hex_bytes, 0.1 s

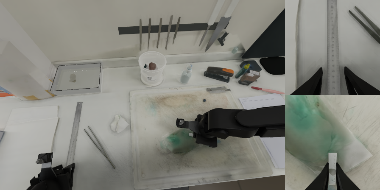R 225 521 117, 0 100 0, 26 0 97, 12. L -267 524 5, -6 82 57, 99 0 12, 40. Base. Camera 543, 1 86 51, 100 -1 0

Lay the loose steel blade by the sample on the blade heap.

7FF7D07EA8197F47D1F048148047D3800800800941800800800
